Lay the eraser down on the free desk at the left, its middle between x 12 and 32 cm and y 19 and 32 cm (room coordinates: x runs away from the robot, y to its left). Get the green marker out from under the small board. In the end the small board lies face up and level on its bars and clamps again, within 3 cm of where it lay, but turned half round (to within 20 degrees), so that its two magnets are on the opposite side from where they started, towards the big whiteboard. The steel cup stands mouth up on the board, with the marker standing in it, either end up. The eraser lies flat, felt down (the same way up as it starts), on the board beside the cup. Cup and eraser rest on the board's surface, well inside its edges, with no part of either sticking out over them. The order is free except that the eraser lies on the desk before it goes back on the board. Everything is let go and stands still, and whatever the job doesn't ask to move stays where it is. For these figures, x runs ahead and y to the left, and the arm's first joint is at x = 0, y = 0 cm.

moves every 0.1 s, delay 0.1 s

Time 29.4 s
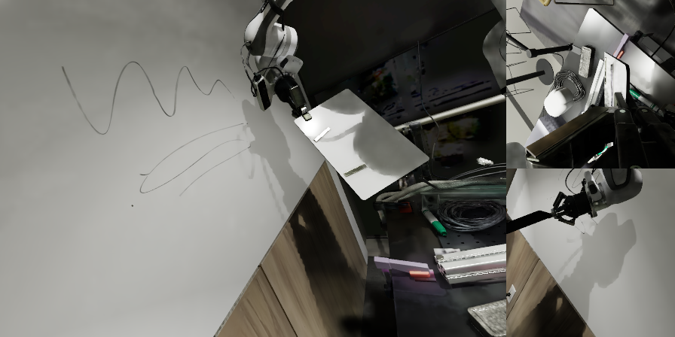C511 R542515409501577436498564577004e613441362

R504548517490515503496
R503549517490515504496
R502544516491513504496
R504546517491514505496
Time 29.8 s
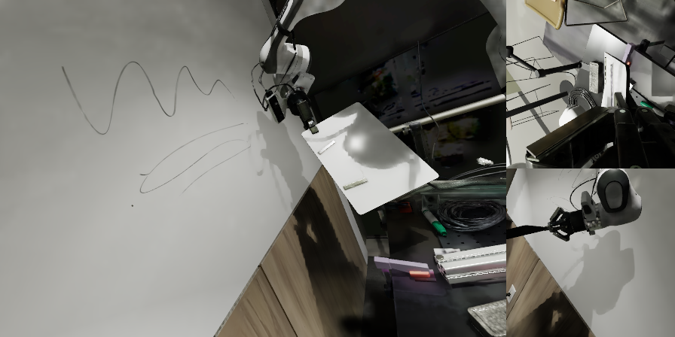C511 R543527412489568428510573568004e611443367

R504548518491514505496
R504544517492513505496
R505546517491513505496
R506548517490514505496
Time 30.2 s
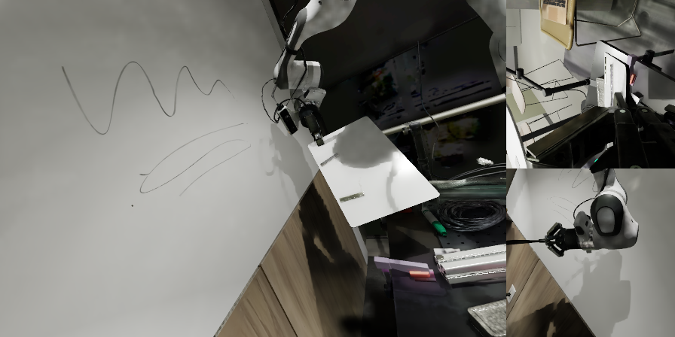C511 R545539416476560423517580557004e608446373

R505544516492513505496
R507548514491512506496
R507550512490511506496
R507547510490509506496
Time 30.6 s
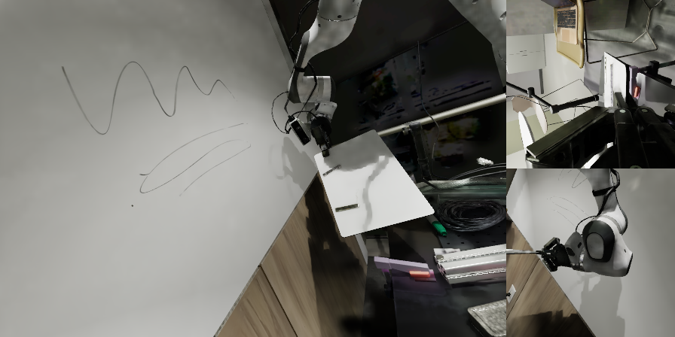C511 R546550419464549421522587544004e604450380

R508549507488508507496
R509550503486506509496
R509547501486504510496
R509548500485503511496
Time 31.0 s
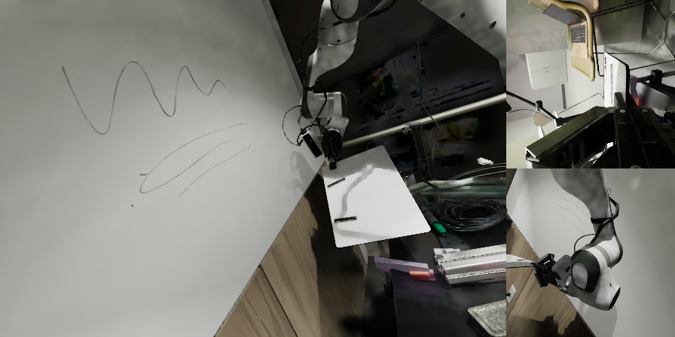C511 R548564420454538420522593531004e600458390

R508548501485503511496
R506546502485502511496
R506548502486501510496
R506547502487501510496
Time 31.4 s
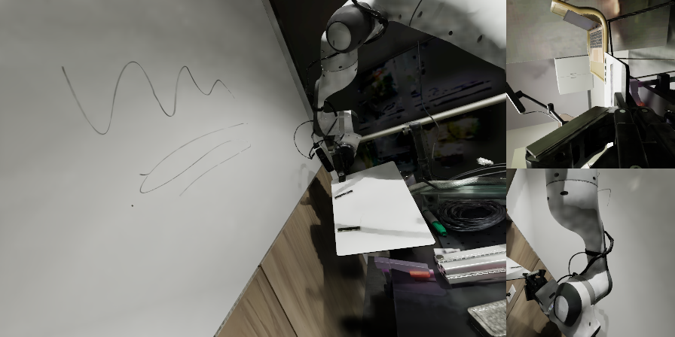C511 R550577419448522418516597516004e597471401

R505543502489500509496
R504531503492500508496
R503526503494500507496
R502521503496500507496
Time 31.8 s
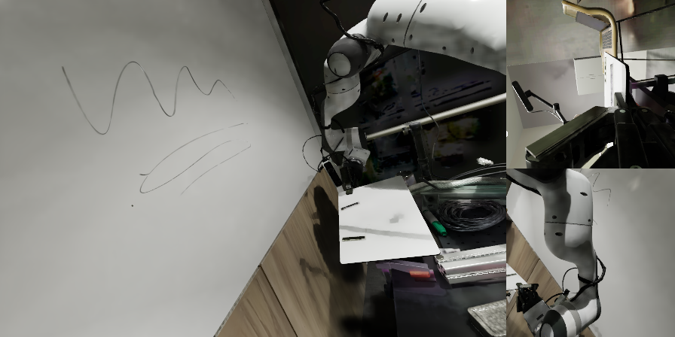C511 R551589418446511417512599506004e596484409

R502518503496500507496
R503516502496500506496
R503515502496500506496
R503513501497500506496
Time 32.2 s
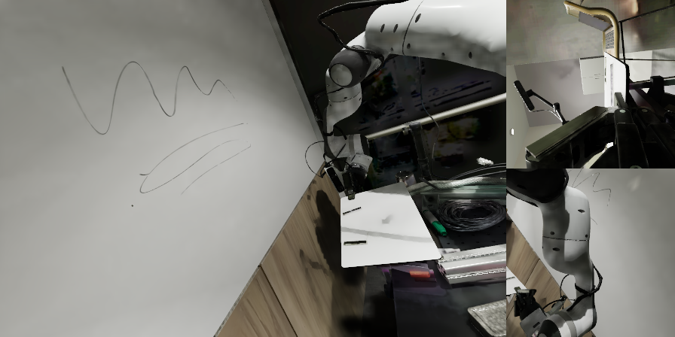C511 R552595419445508417510599502004e596491413

R503512501497500506496
R503511501497500506496
R503511500497500506496
R503509500498500506496
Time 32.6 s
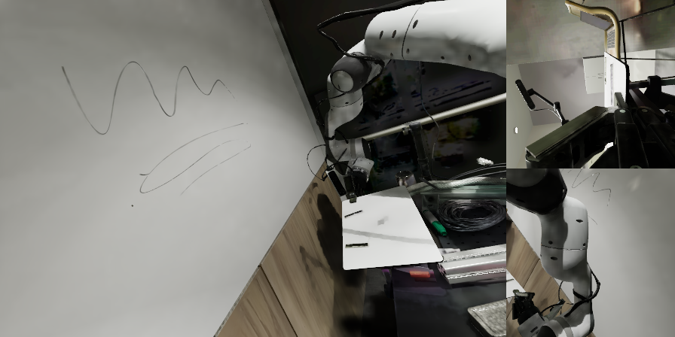C511 R552598419446506416509600501004e596494414

R503506500498500505496
R502503501499501505496
R502501501499501505496
R502501500499501505496
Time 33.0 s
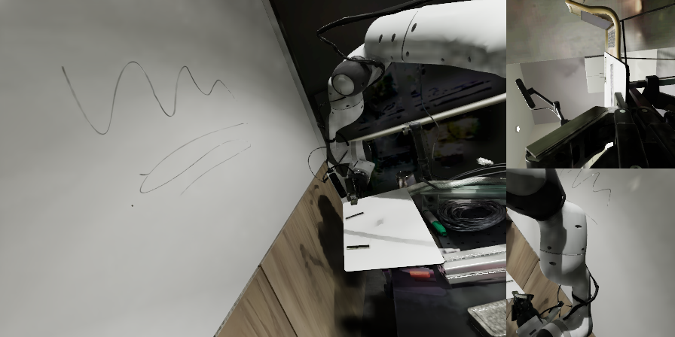C511 R552600419446505416509600500004e596497415

R503501500499500505496
R503501500499500504496
R503502500
R503501499
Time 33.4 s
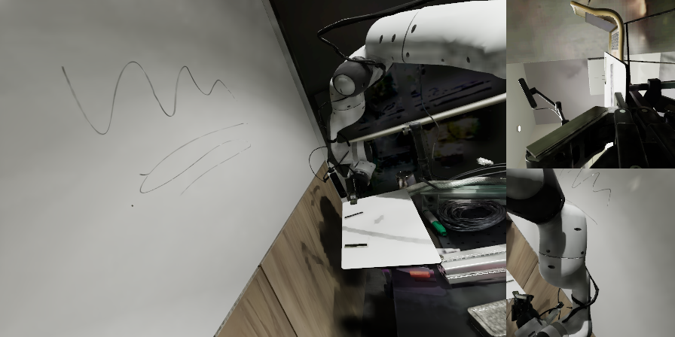C511 R552599419445502417505600499004e597498416

R502501498
R501500498
R501499498
hold
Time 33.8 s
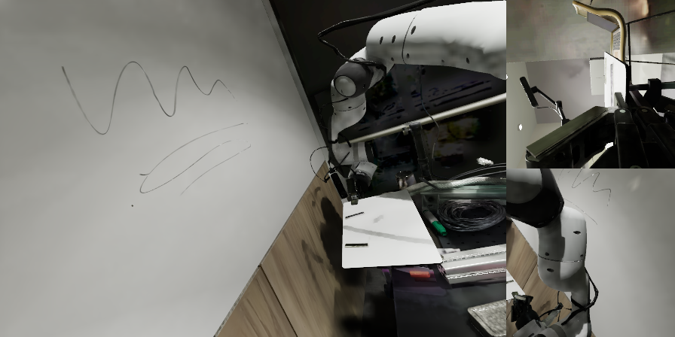C511 R552600419445501417504600499004e598499416

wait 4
R499501499
R499504498
R499507498501500499496
R499510497
R498512497
R498514497502500498496
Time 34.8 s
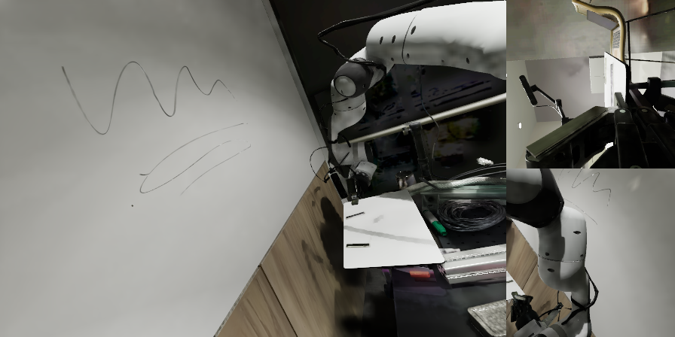C511 R553600419445501416504600499004e598499416

R498517498503500498496
R498517499503500498496
R498516499503500498496
R497513500503500499496
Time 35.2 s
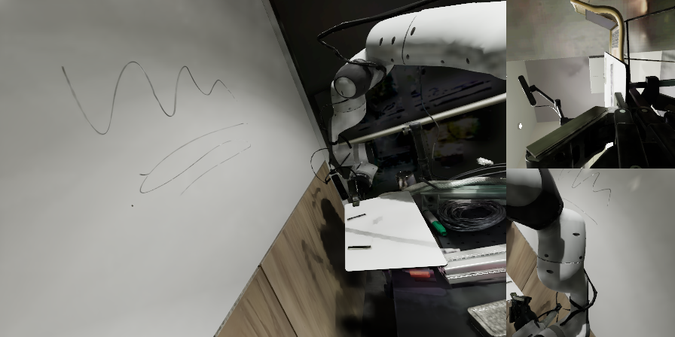C511 R553602418445501416505600498004e598500417

R497512500503500499496
R497511500503500499496
R497511501503500499496
R497511501503500499496
R498510501
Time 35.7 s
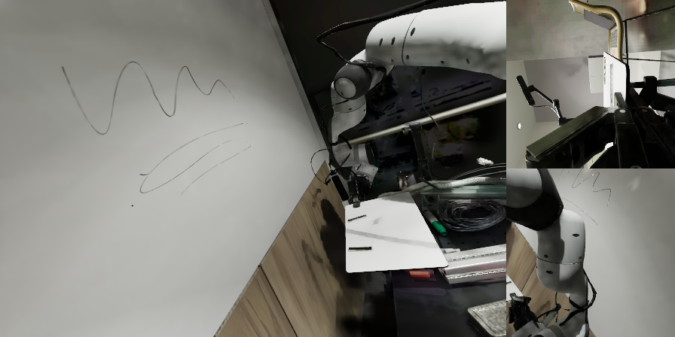C511 R553603418446502416505600499004e597500417

R499507501
R499504501
R500502501
hold
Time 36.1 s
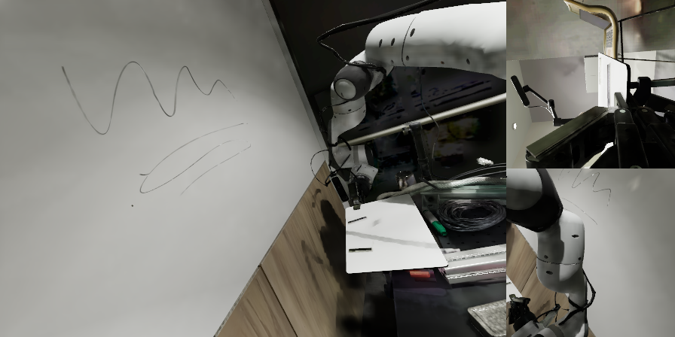C511 R552605418446504416506600501004e597501416

hold
hold
hold
R500499501500501500527
R500499501500501500527
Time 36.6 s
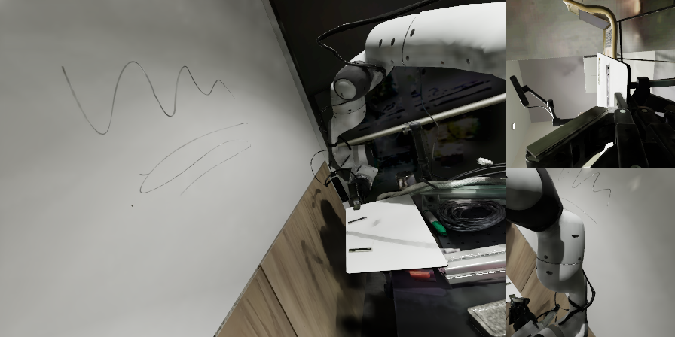C511 R552605418446504416506600501004e597501416

R500499501500501500525
R500498500500501500516
R500499500500501500507
hold
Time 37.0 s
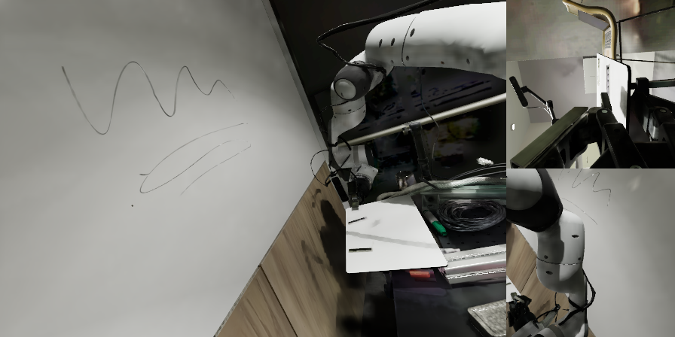C511 R552605418446504416506600502030e597501416

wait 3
R500499499
R500498499
R500499498
R503498503503500498500
R505498508507499497500
R510497517514499494500
R514495523519498491500
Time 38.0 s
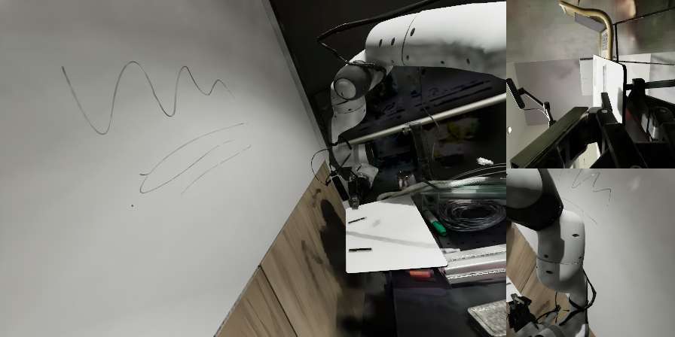C511 R553606420445508417507600505030e597499416

R518489520522496488540
R520482514524495487540
R520475505524493487540
R520471498524493487537
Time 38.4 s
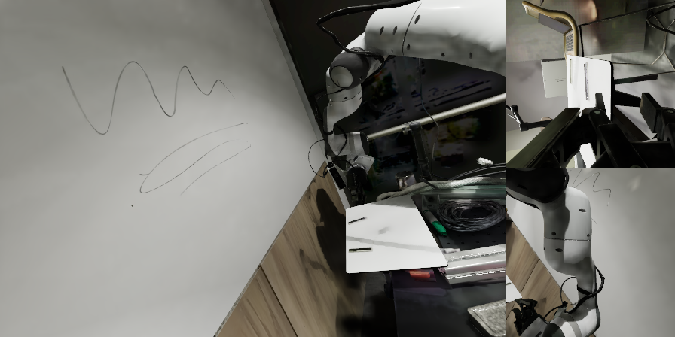C511 R558605429448532421518595526045e596488411

R520468494524492487528
R521467493523493487520
R521467493523493487511
R522467493523493487500
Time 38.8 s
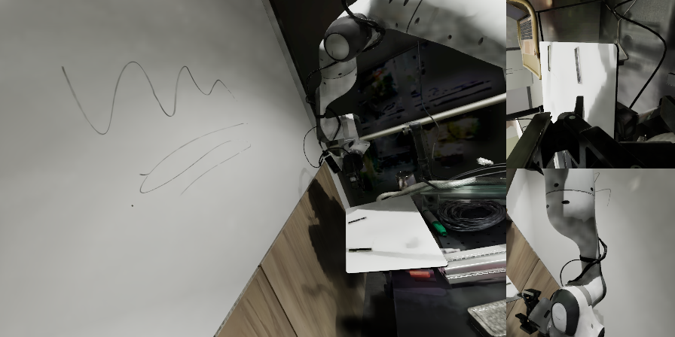C511 R563598430459556428527583550077e594470399

R521471493522492487500
R521473494521491487500
R520480494519488488500
R521486495518486489500
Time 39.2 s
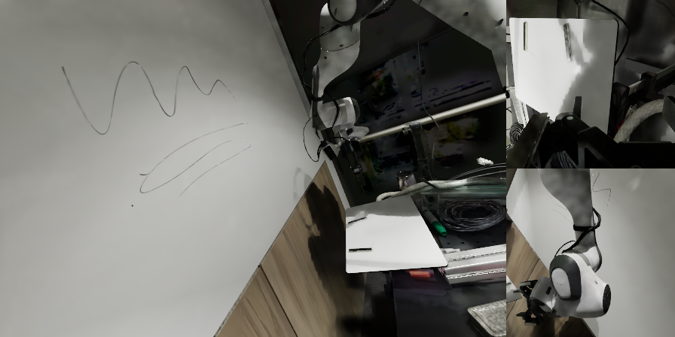C511 R570591430473576440529565570078e597456385

R521492497516483490500
R522496498515482491500
R522498500515480491500
R521499501515480492500
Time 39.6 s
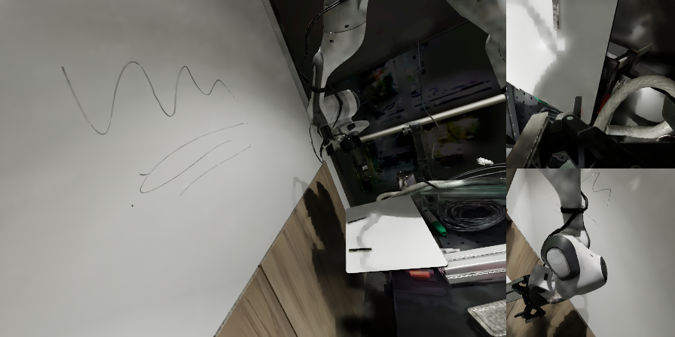C511 R576590429490586450520551584078e601450377

R521498501515479492500
R520498502515479493500
R520497502515479493500
R519496502515479493500
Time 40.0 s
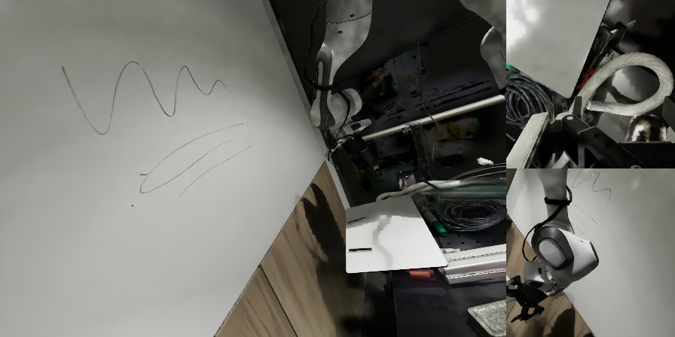C511 R583592429508592463503537593078e604446372

R519496503516479493500
R518496503516479494500
R517496503516480494500
R517496502516480494500
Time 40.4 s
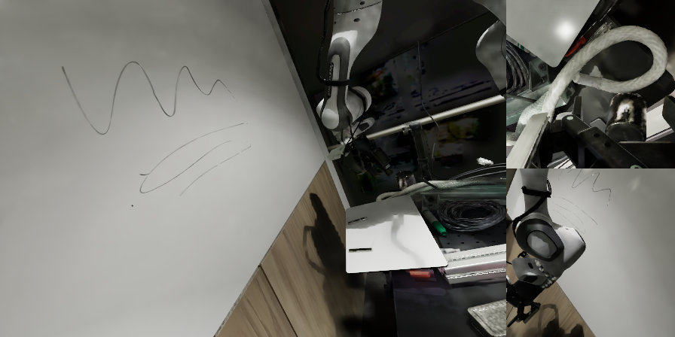C511 R590593429523595480483524595078e609443367

R516496503516480495500
R516496503515480495500
R514496504514482496500
R512495505513484497500
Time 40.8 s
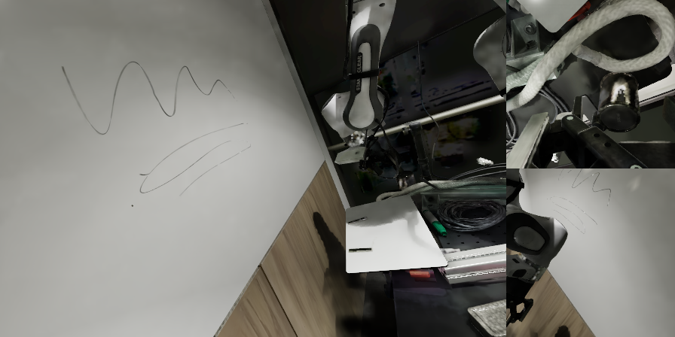C511 R597594428533595500462513592078e614441364

R509495506512487498500
R504494507509492499500
R504494508508494499500
R505494510508493499500
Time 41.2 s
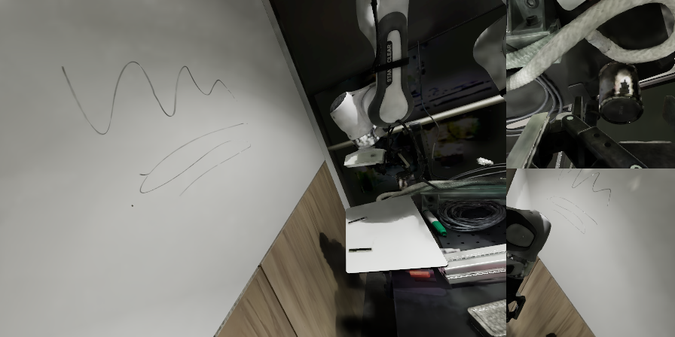C511 R600594427535593513448507585078e619440362

R507495511509492498500
R508495511509492498500
R507494511508494499500
R504494512506498500500
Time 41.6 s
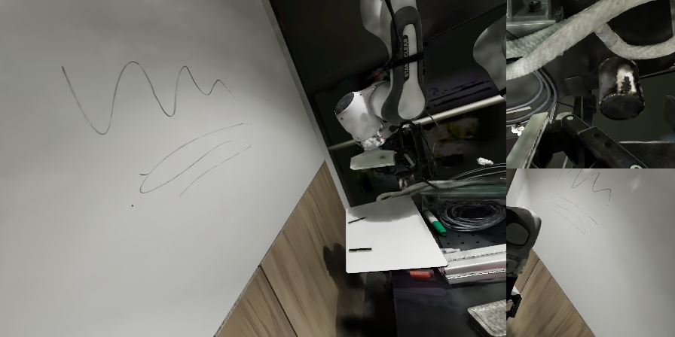C511 R602595426536591521441504581078e621440362

R503493513505500501500
R502493514504501501500
R502493515504501501500
R502493514504501501500
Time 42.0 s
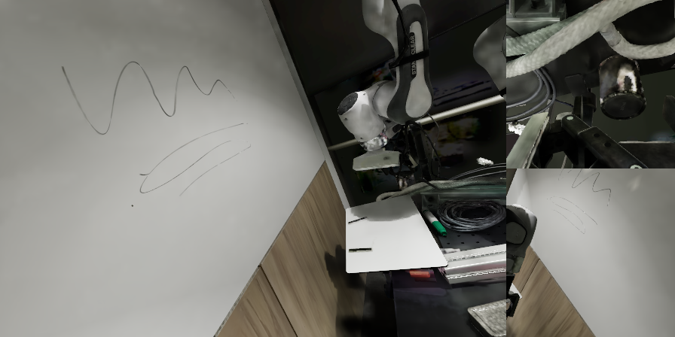C511 R603595426535590524439503579078e621440362

R502494513503501500500
R501495511
R500497508
R500498505
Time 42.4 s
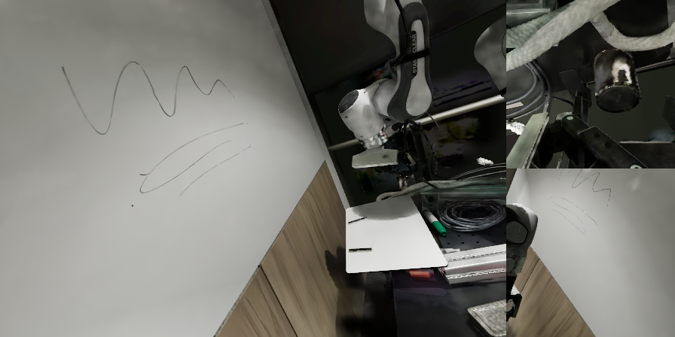C511 R603594429535590525440500580078e623439362

R500500502
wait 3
R504508502
R508516504
R511526507
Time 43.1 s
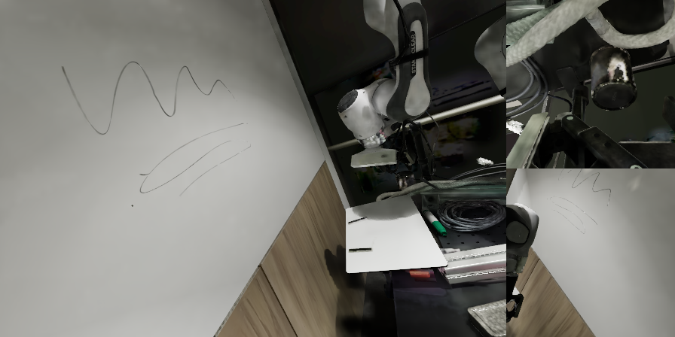C511 R603594430535590526440500580078e621440362

R512534509
R513538511
R513539512
R511537512
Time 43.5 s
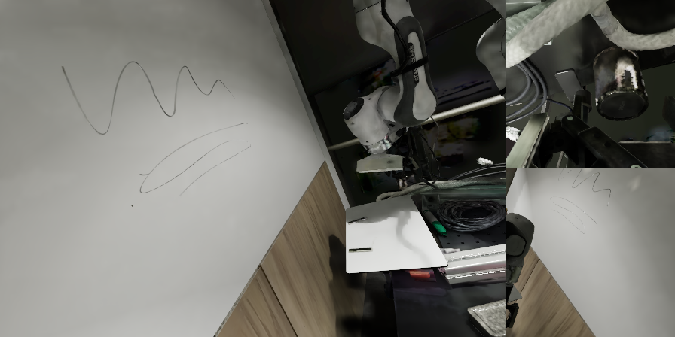C511 R607601431536590526440501580078e612443367

R510534512
R506525509
R503517507
R500510504500500502460
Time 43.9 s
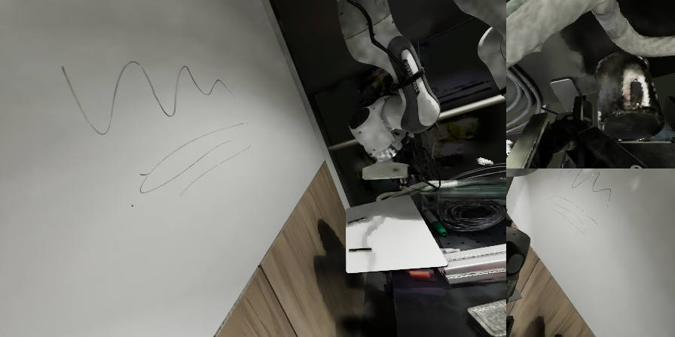C511 R610609434537589526440501580078e601448374

R498506503500500502460
R498504502500501503460
R498503501500501503460
R499502500500501502460
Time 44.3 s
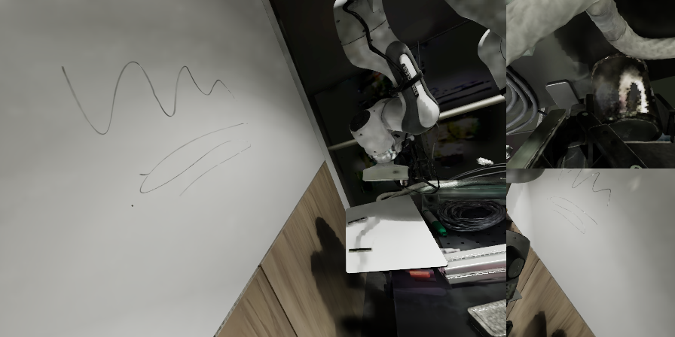C511 R610610435536589526440501580058e599450376

R499502500500500501460
R499502499500500500460
R499502499
R499502499
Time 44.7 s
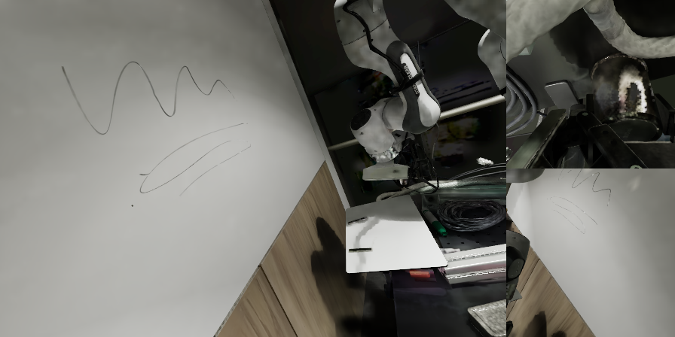C511 R610610435535590526440500580058e600450375

R499502499
R499502499
R498491500
R497479501
R493457502499500500490
R492436502498499500490
R488432493494496502490
R484437479489494505490
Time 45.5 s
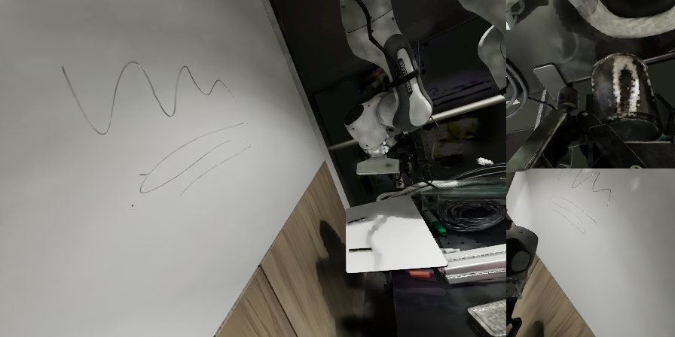C511 R608602440536589527441499581058e607446372

R482455465482492508490
R480471458477490510490
R478482455474488510490
R477488455473486510490
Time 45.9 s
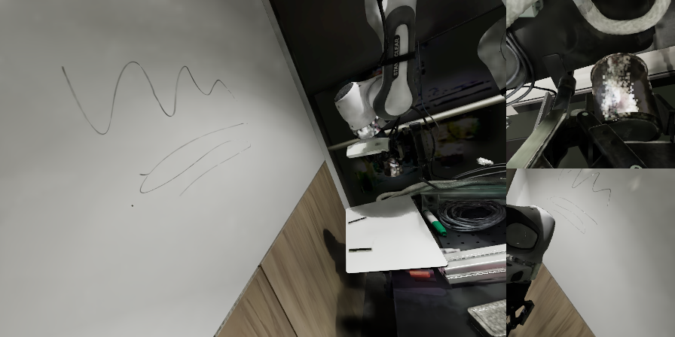C511 R603590437527595517436505577058e624439362

R476491455472485510490
R476492456472485511490
R475491458472485512490
R473489460472485512490
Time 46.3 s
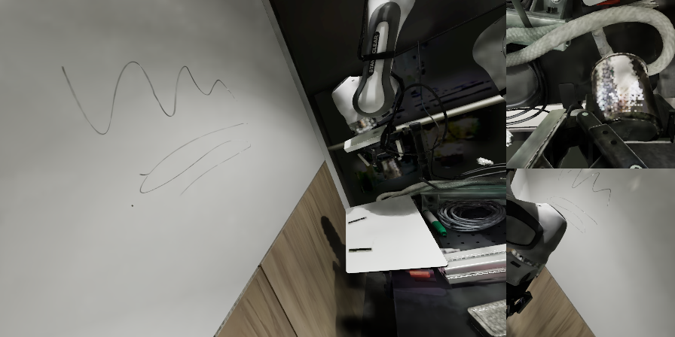C511 R597588428517598496427515567058e628439360

R472489460472485512490
R471489461472485513490
R472491463472485512490
R472492465472485512490
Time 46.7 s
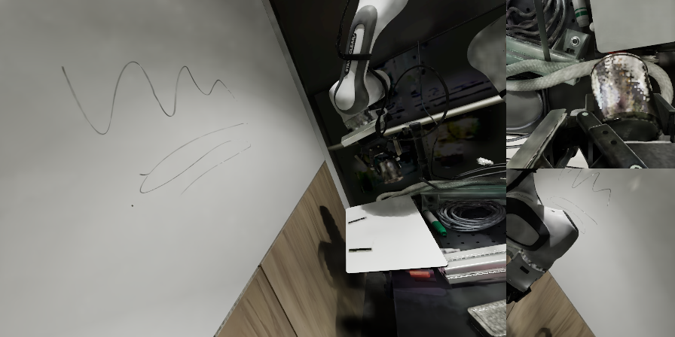C511 R590586419507596474418520554058e625439361

R472494469472485512490
R471496473472485512490
R471498476472484512490
R470500478472484512490
